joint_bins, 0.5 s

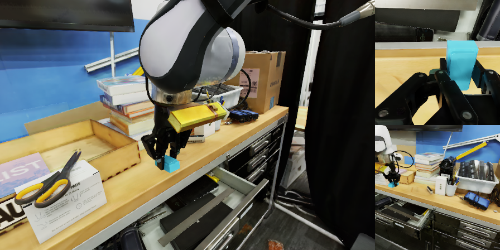R joints 5 2 13 -130 2 141 5, 532 176 70, 11 9 -99, -18 98 7, 32. Camera 162 343 332, 78 -50 -37, -55 -84 -4

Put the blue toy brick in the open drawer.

123 130 121 103 130 152 113 0
